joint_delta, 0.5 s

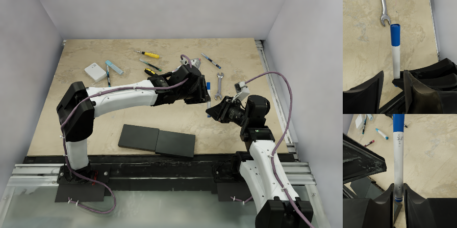R joints -3 35 16 -8 -37 23, 224 -200 122, 73 57 -38, 28 -76 -59, 14. L joints -62 110 88 -16 -8 -52, 258 -169 159, 49 -62 -61, -26 -78 57, 35. Camera -186 -36 830, 49 -1 -87, -1 -100 0

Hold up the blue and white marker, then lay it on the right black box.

R500500500500502500486 L504558546517501500500
